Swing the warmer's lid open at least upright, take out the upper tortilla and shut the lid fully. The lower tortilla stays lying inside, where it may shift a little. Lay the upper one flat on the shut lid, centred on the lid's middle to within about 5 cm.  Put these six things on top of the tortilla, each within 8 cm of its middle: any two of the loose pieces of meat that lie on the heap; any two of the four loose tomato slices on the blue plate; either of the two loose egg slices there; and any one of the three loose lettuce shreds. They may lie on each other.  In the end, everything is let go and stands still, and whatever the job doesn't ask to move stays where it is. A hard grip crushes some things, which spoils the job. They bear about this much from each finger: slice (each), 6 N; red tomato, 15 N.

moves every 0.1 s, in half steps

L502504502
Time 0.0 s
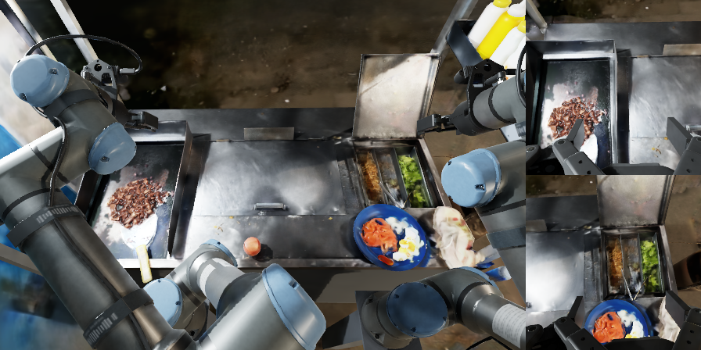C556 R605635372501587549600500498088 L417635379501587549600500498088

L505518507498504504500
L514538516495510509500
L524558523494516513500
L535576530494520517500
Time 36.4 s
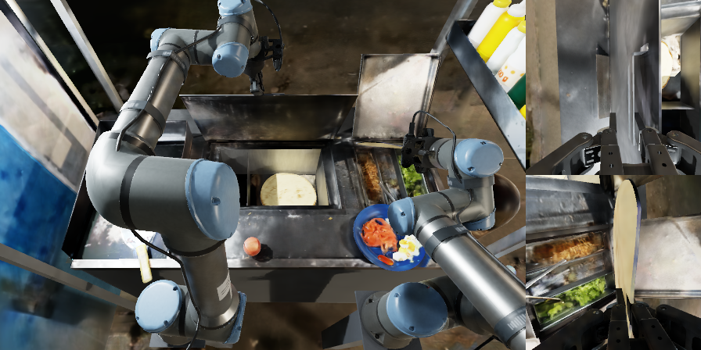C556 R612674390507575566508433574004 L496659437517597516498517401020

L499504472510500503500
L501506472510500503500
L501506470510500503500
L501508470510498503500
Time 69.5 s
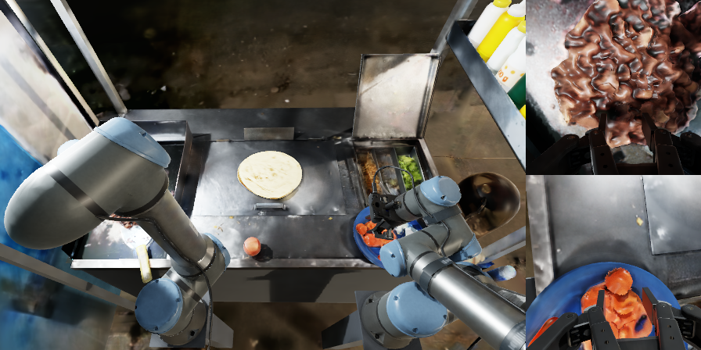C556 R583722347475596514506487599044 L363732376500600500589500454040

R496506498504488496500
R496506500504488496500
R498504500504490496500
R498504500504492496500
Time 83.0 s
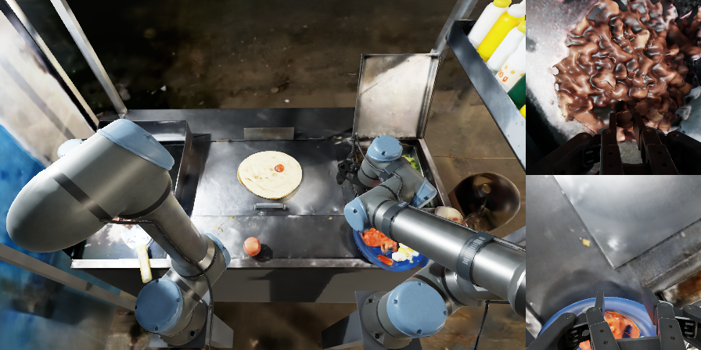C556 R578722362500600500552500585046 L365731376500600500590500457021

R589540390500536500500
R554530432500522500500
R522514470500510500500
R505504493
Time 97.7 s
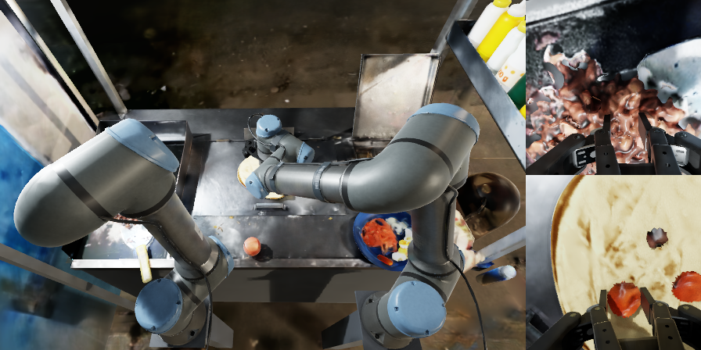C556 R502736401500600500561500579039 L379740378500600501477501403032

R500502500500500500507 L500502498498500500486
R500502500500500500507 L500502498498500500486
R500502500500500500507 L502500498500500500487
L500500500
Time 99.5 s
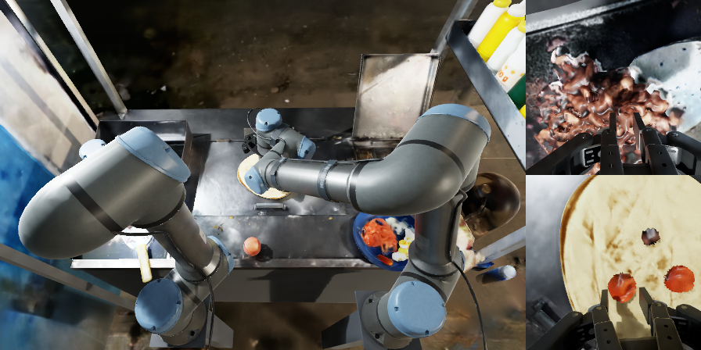C556 R502730400500600499561501579037 L379732377500600500477500403021

R500494502
R500494500
R500496502
hold
hold
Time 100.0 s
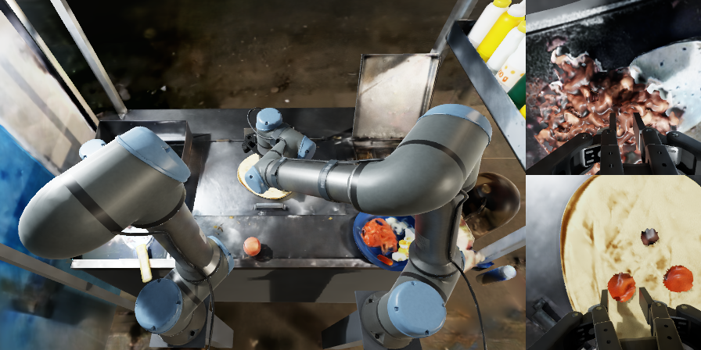C556 R502729401499600499561501579037 L379732377500600500477500403021

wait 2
R510496501
R536488500500496500500
R579476497500492498500
R622466490500486498500
R659458482502484500500
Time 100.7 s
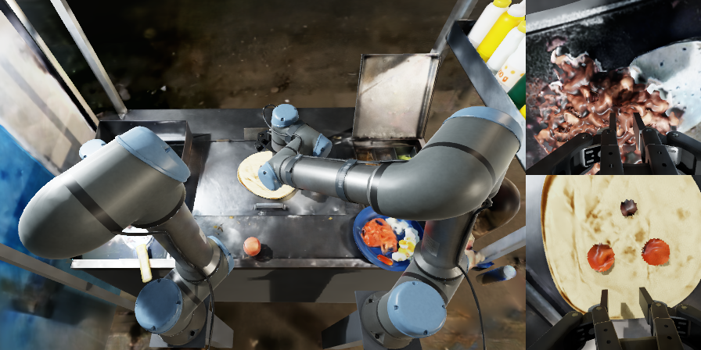C556 R518724400500600500556500583037 L379732377500600500477500403021

R685456469500480500500
R705460451500478500500
R714466428500474500500
R718476407500474500500
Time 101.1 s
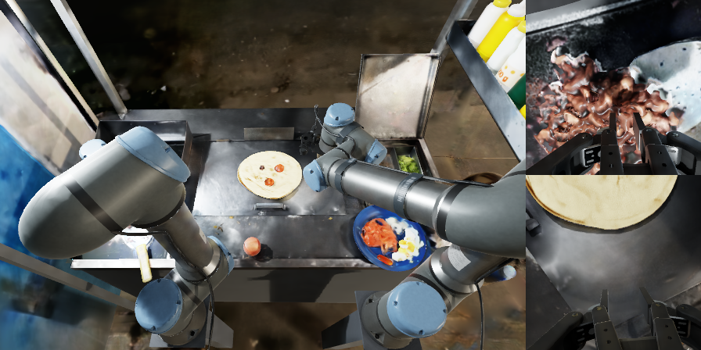C556 R550718392500600500545500589037 L379732377500600500477500403021

R710486388500474500500
R698500374500474498500
R679512362500474500500
R656524357500474500500
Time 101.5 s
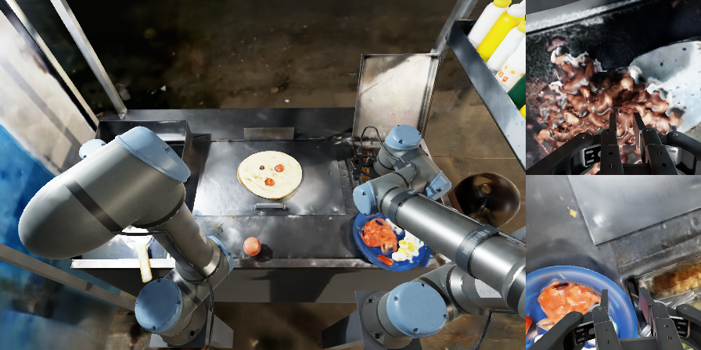C556 R590717367500600500528500596037 L379732377500600500477500403021

R634532357500476500500
R608538366500478500500
R584540381500480498500
R562538401500484500500
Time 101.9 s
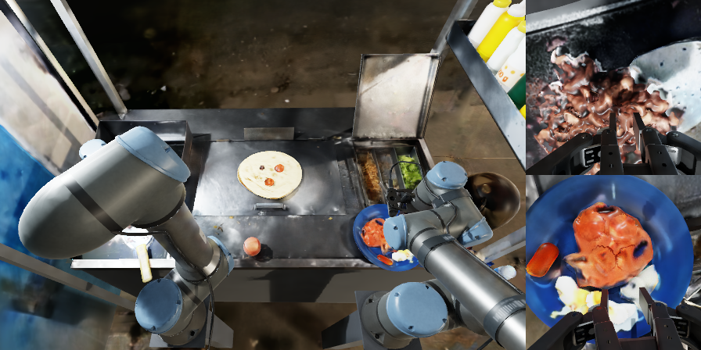C556 R610724343500600500514500599037 L379732377500600500477500403021

R543530424500488500500
R526520453498494500500
R510510479
R503504492
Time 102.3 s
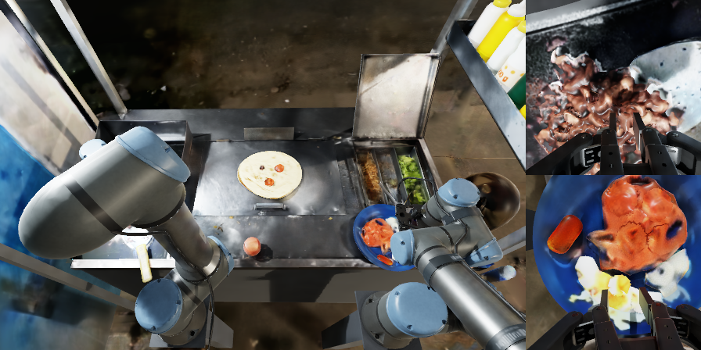C556 R614727336500600500510500599037 L379732377500600500477500403021

hold
hold
hold
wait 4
L516484514
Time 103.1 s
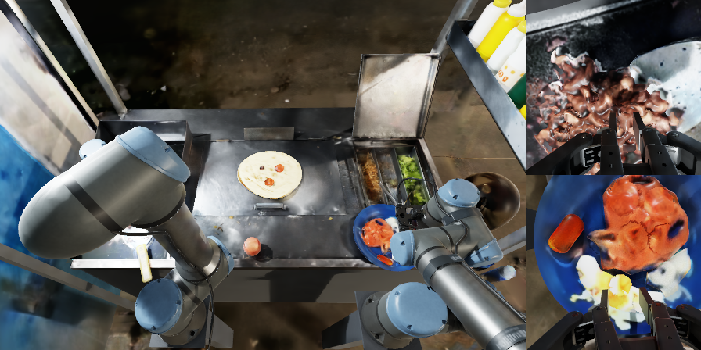C556 R614727335500600500510500599037 L379732377500600500477500403021

L561444547
L622392579
L667358586
L674358565
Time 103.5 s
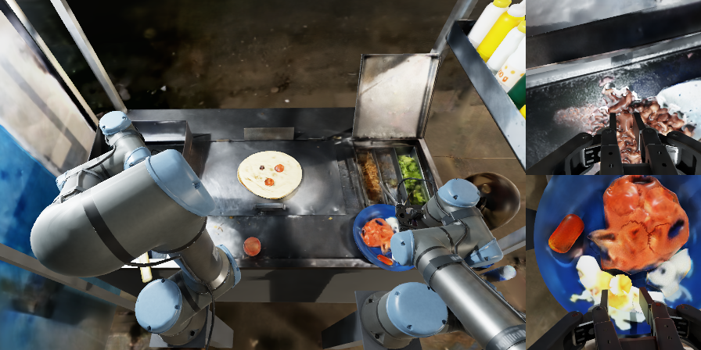C556 R614727335500600500510500599037 L401713389500600500477500403021

L631396535
L563448511
L516486502
hold
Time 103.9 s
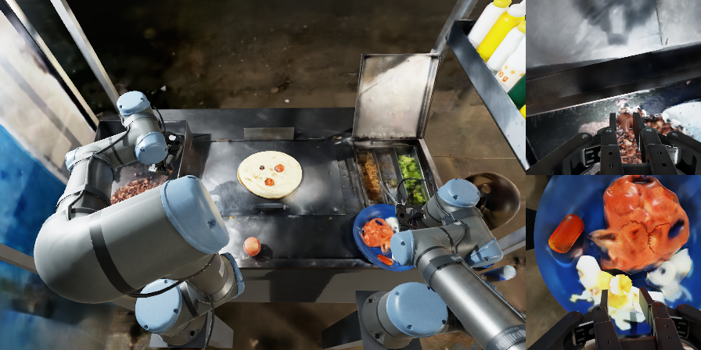C556 R614727335500600500510500599037 L414704392500600500477500403021

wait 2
L513502510
L553514532
L610534561
L670552580
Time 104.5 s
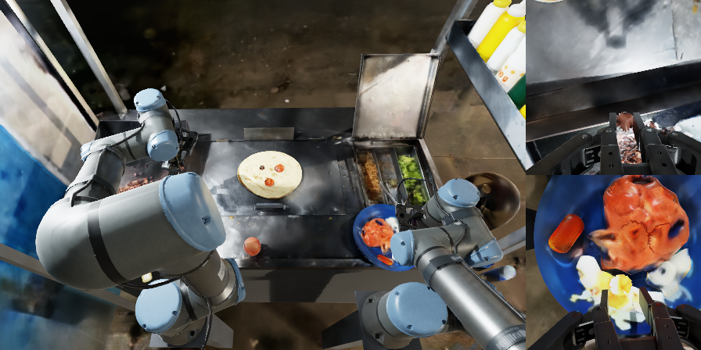C556 R614727335500600500510500599037 L426707399500600500477500403021

L718568578
L753578562
L762586533
L745582506
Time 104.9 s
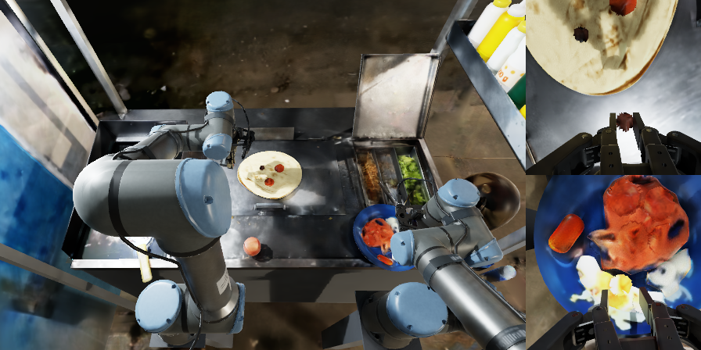C556 R614727335500600500510500599037 L466719409500600500477500403021

L701570487
L631546485
L559520491
L514504498
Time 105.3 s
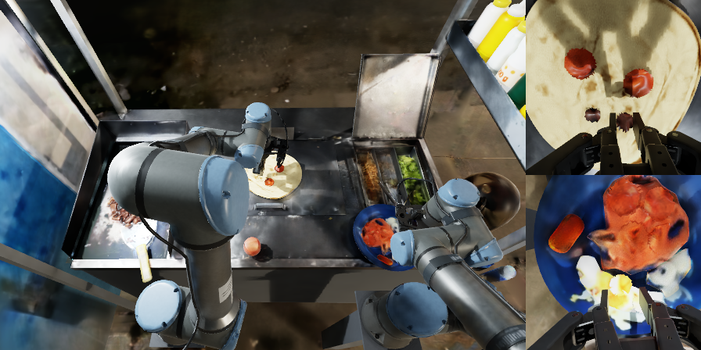C556 R614727335500600500510500599037 L493729407500600500477500403021

hold
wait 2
R500512502490496503500 L500508500
R500524504479494504500 L500516500
R501526506475492503500 L500520500
